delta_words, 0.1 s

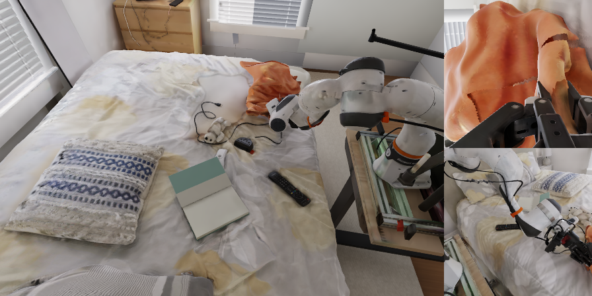R 347 890 1128, 28 38 88, -11 92 -37, 18. Camera 962, 0 74 67, 100 0 0

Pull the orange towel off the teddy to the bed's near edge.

R right 1 up 4 near 1 tipaway 0 close 13
